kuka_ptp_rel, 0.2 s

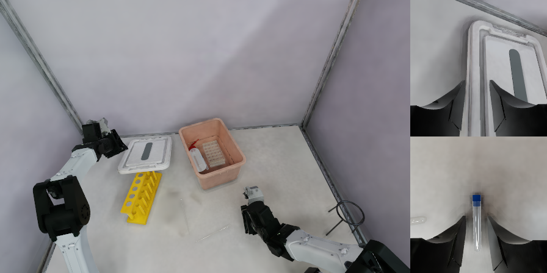R joints 34 71 19 8 16 15, 254 -182 18, 72 15 -67, 21 -98 0, 31. L joints 8 126 103 -18 12 -16, 583 346 107, 76 -9 -64, 18 -92 35, 35. Camera -76 -19 853, 68 -2 -73, -6 -100 -3

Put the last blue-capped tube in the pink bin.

R: PTP_REL {A1 -0.05, A2 -0.03, A3 0.01, A4 -0.02, A5 -0.05, A6 -0.04}
R: GRIP(32.4)
L: GRIP(34.6)
